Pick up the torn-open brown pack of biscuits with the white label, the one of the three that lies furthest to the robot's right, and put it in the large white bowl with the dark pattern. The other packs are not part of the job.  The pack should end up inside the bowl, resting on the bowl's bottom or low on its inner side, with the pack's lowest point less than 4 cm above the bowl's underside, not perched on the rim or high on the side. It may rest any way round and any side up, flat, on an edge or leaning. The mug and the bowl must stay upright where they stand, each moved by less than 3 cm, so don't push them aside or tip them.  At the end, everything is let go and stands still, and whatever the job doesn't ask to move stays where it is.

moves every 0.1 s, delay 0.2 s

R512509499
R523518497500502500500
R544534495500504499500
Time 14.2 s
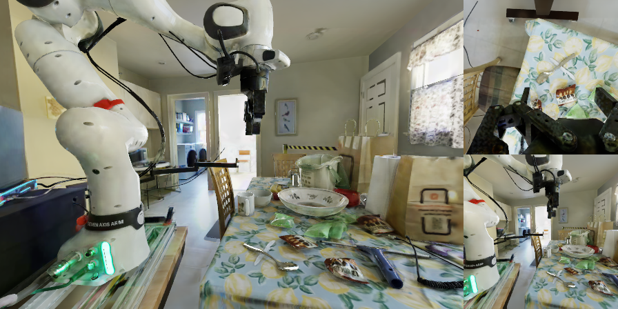C505 R515500375494600499490500600088e400416366

R560547492500507499500
R571558490500510499500
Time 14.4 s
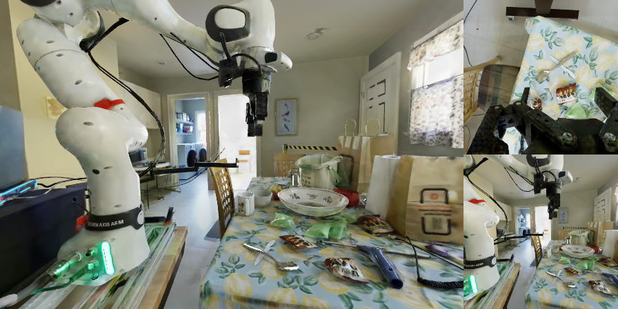C505 R518503375495600500491500600088e403415366

R576562488500511500500
R578565488499512500500
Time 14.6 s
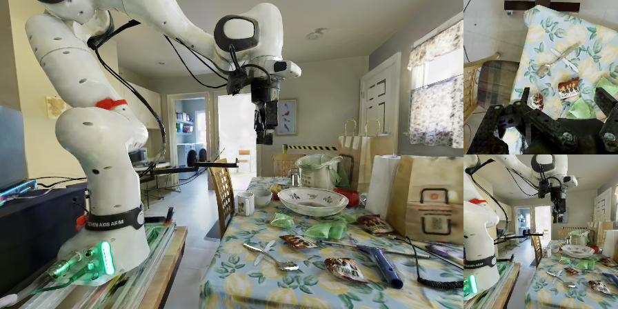C505 R525509374497600500493500600088e411413366

R579566489499513500500
R577568490499513499500
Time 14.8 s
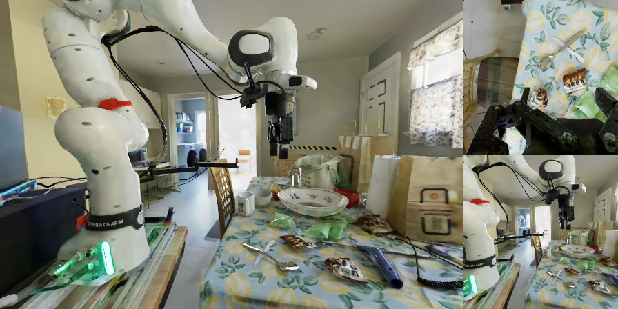C505 R535519373498600500498500600088e423412367

R575570490499513499500
R570574489499511499500
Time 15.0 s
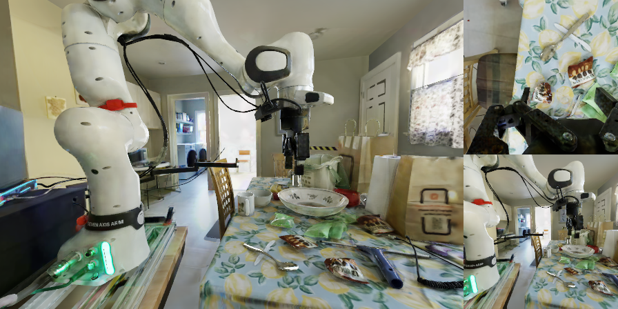C505 R545529372498600501504499600088e437413367

R566577489499511499500
R558580490499508499500
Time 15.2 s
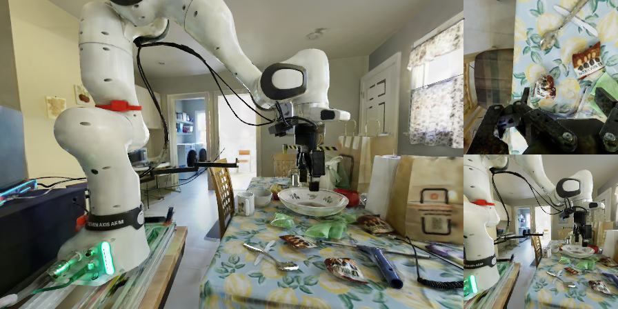C505 R554539371499600501510499600088e450416367

R551582491499506499500
R538571493499504500500
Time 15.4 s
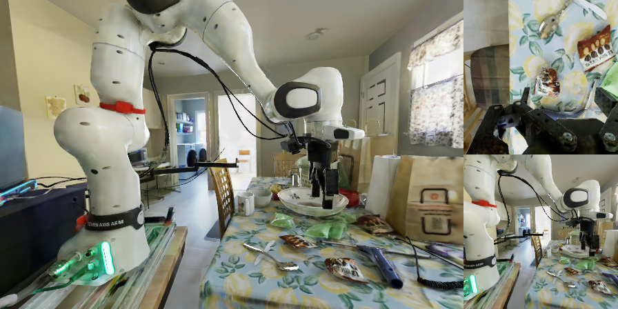C505 R562551370499600501514499599088e462421367

R528559495499503500500
R519535496
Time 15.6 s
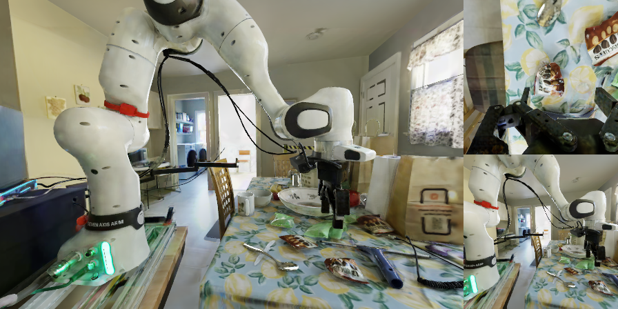C505 R568563370500600501516499599088e472427367

R514515496
R511501496
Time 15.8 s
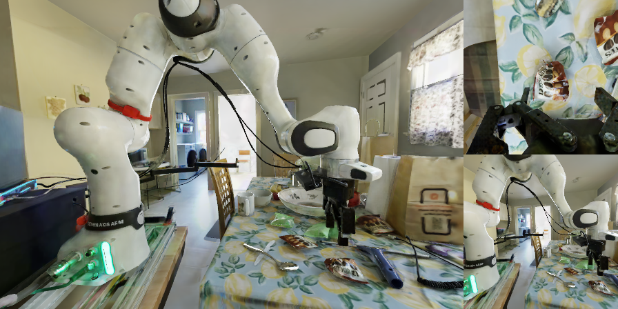C505 R570573369499600501517499599088e479433367

R509495496
R507494496
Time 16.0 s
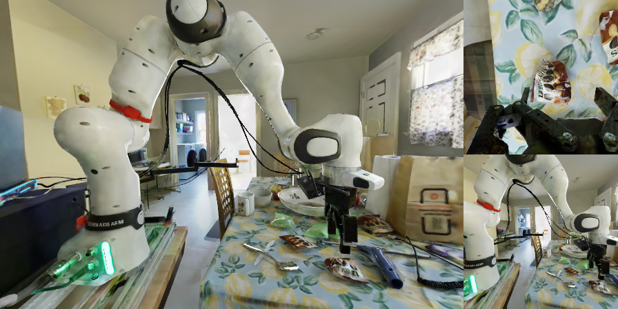C505 R572576369499600501517499598088e482435367

R504496496
R501498497
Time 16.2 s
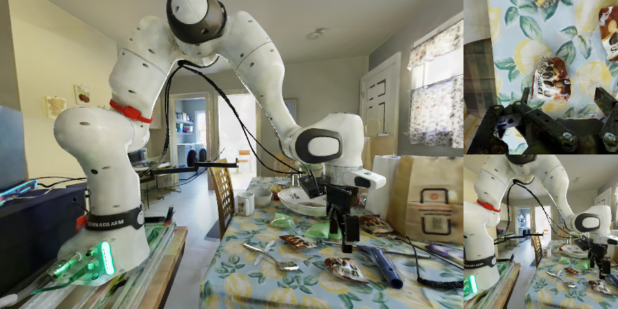C505 R573575369499600501518499598088e482435367

R499500498
R498500499
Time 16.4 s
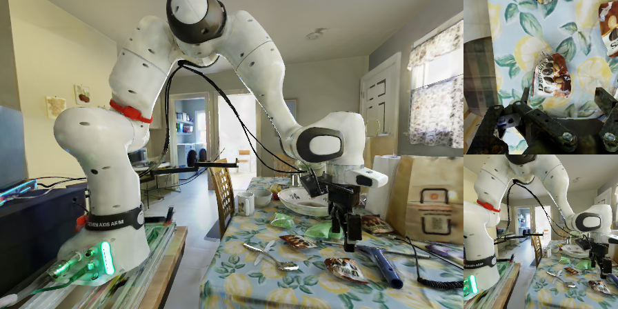C505 R574575369500600501519499598088e482435367

R498500500
R498500500
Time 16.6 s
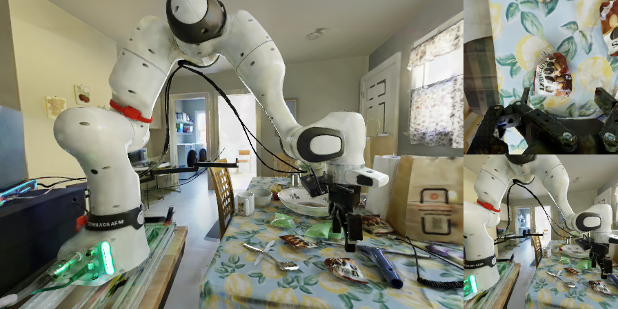C505 R574574368500600500519500598088e482435367

R498500500
R498500501
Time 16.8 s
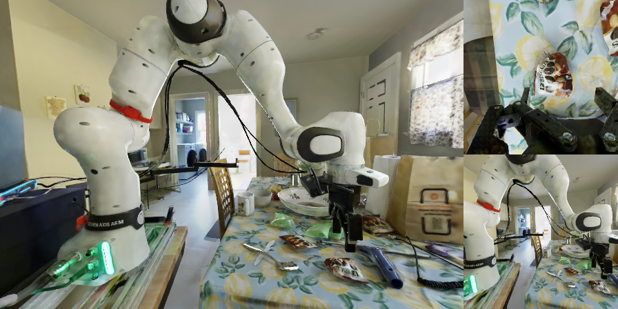C505 R574574368500600500519500598088e482435367

R498500501
hold
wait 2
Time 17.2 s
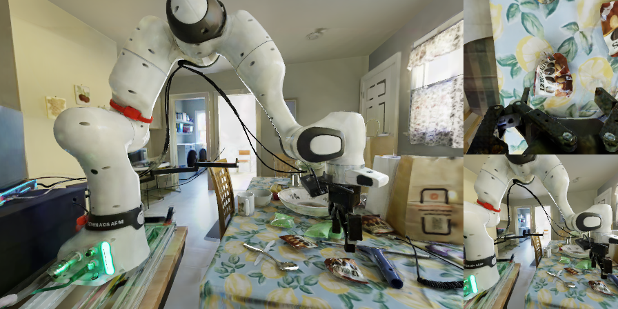C505 R574575368500600500519500598088e482435367

hold
R501508498
R503516496500501500500
R503525496
R505533495500503499500
R508536496500503498500
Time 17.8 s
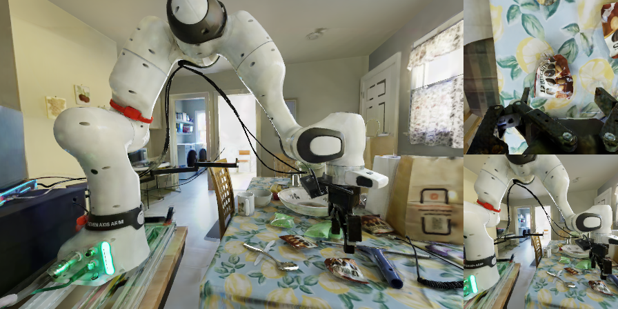C505 R573576368499600500519500598088e483436367

R510534497
R510530498
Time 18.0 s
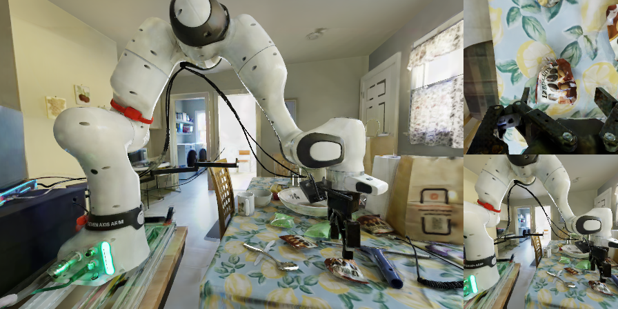C505 R572580368498600500520500598088e484438367

R510524498
R510519499
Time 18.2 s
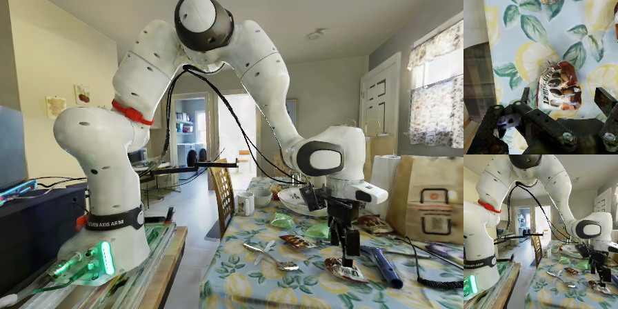C505 R572584367498600500521500598088e487440367

R510516499
R510515499
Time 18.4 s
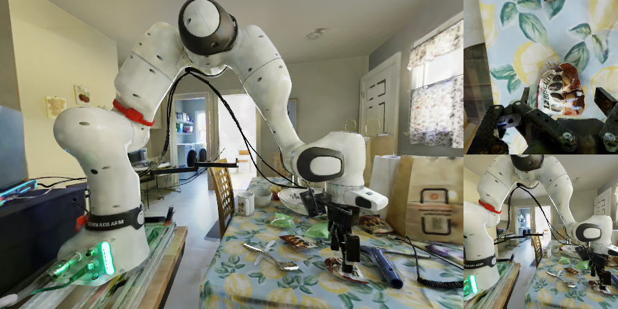C505 R572587367498600500521500598088e488442367

R509512499
R509512499
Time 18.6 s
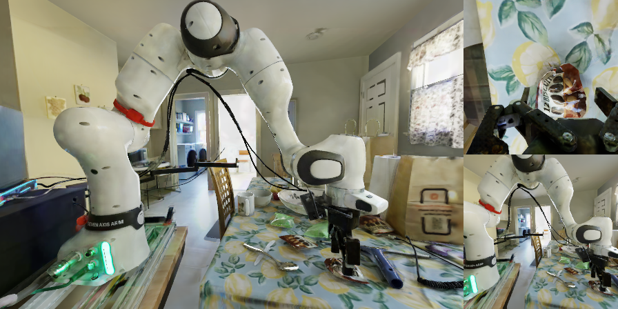C505 R572589367498600500521500598088e489443367

R508512499
R508511499
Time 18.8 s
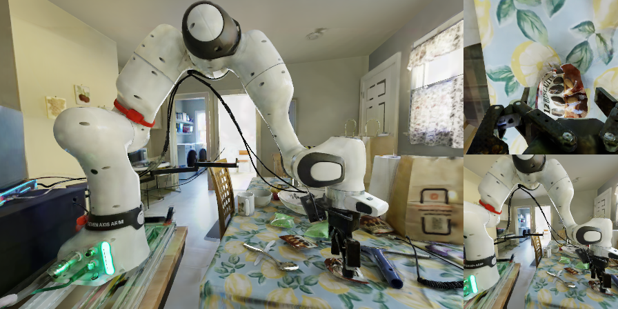C505 R573590367498600500521500598088e490444367

R508509499
R508507499
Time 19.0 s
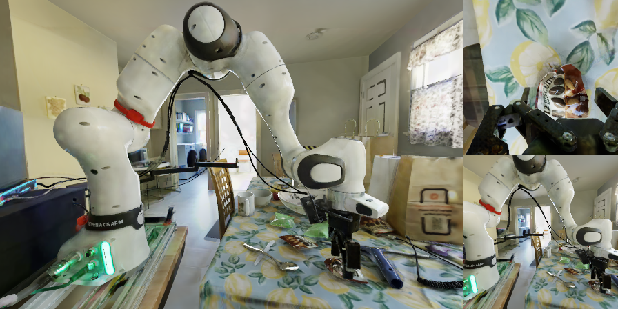C505 R573591367498600500521500598088e490444367

R508506499
R508505499
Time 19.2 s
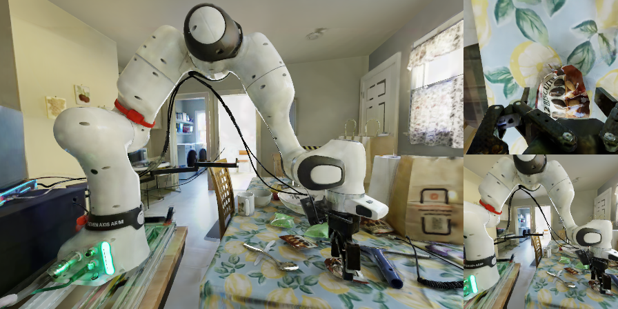C505 R573592367498600500521500598088e491445367

R507505499
R504504499
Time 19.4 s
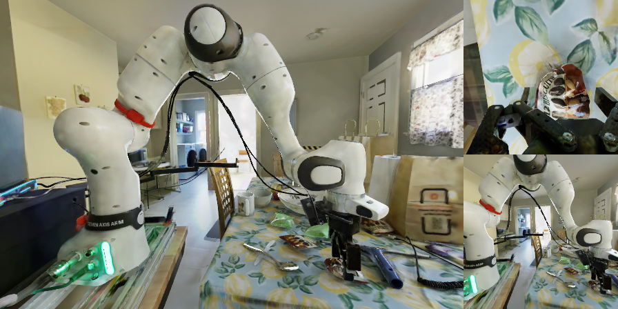C505 R573592367499600500521500598088e491445367

R502503499
R501501500500500500460
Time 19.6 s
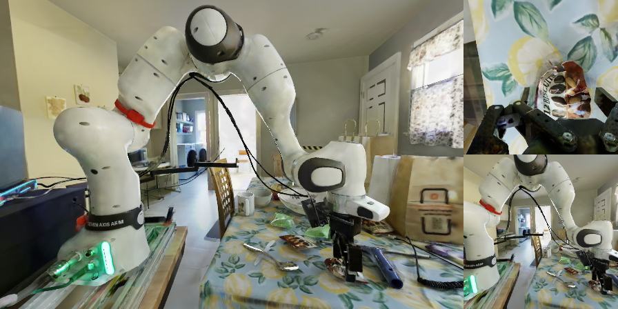C505 R574593367500600500521500598088e491446367

R500500501500500500460
R500499501500500500460
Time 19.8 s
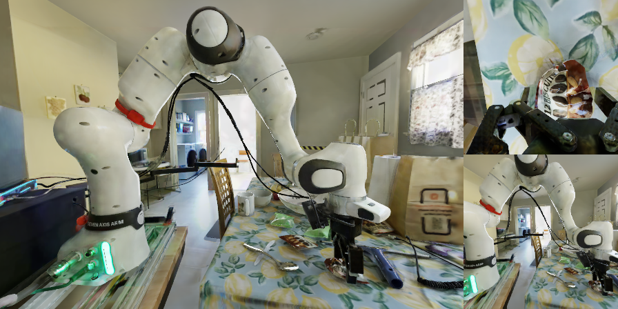C505 R575594367500600500521500598087e492447367

R499499501500500500460
R499499501500500500460
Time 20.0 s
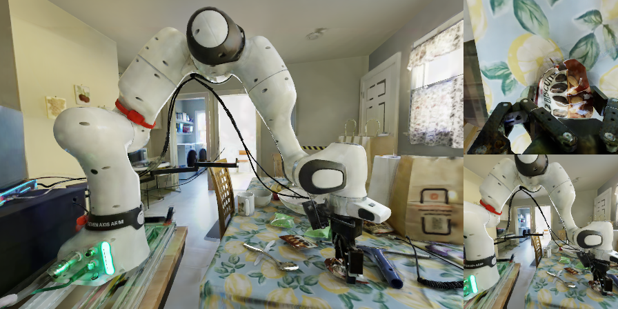C505 R575594367500600500521500598070e492447367

R498500501500500501460
R498500501500500501460
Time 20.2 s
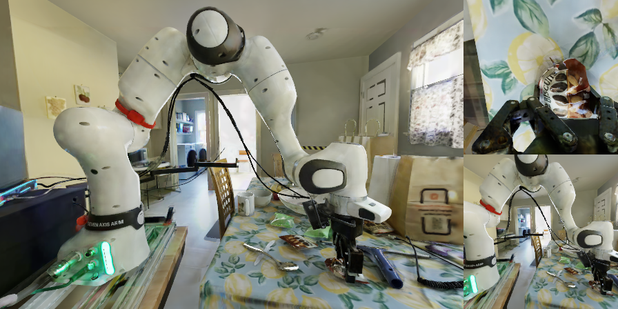C505 R575594367500600500522500598063e492447367

R498500501500500501460
R498500501
